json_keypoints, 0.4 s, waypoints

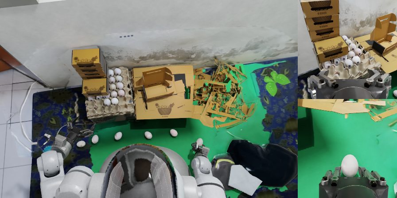R 264 -341 42, 51 -16 -85, -27 -96 2, 42. L 296 330 381, 77 -22 -60, -27 -96 2, 97. Camera 72 -9 1478, 32 2 -95, 8 -100 1
{"right": {"points": [203.0, -321.9, 144.2, 272.1, -311.4, 41.9, 255.1, -370.8, 43.0]}, "left": {"points": [203.3, 356.6, 452.3, 280.2, 273.7, 381.5, 311.2, 386.1, 379.6]}}

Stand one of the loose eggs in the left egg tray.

{"right": {"points": [200.6, -299.7, 186.2, 277.2, -280.8, 91.7, 289.7, -331.9, 107.7]}}
